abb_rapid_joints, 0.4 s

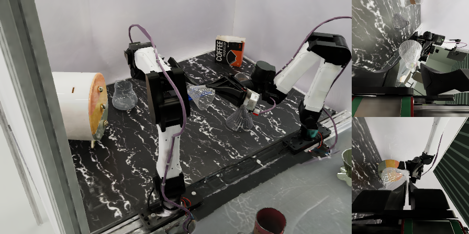R joints 48 82 21 76 -41 -85, 187 29 251, 0 98 18, -8 -18 98, 5. L joints -14 88 81 -69 58 -9, 224 100 253, -7 -85 -52, -16 -50 85, 60. Camera -616 690 938, 66 -43 -62, -54 -84 0
T_ROB_R: MoveAbsJ [47.9,82.5,20.7,76.0,-40.9,-84.7], vmax, fine, tool0;
T_ROB_R: g_MoveTo 5.3;
T_ROB_L: MoveAbsJ [-13.6,88.2,80.7,-69.1,57.9,-9.2], vmax, fine, tool0;
T_ROB_L: g_MoveTo 59.7;

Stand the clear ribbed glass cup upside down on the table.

T_ROB_R: g_MoveTo 0.0;
T_ROB_L: MoveAbsJ [-14.6,87.4,80.2,-65.7,56.3,-12.1], vmax, fine, tool0;
T_ROB_L: g_MoveTo 60.1;
